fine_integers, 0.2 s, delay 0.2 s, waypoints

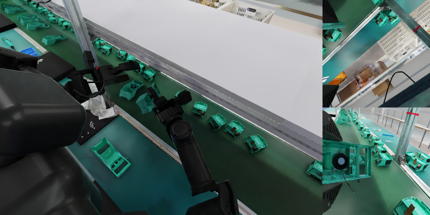R 493 150 126, 38 81 -46, 0 -49 -87, 80. L 460 202 288, 93 -17 -32, 16 -61 77, 108. Camera 91 -263 764, 47 41 -78, 66 -76 0
49327,14968,12615,-20572,2279,-4036,7974,45979,20249,28788,19875,8098,12900,10780

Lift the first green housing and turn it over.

50749,13157,22211,-14841,5063,-3284,3796,46002,20270,28701,19963,8097,12756,10780
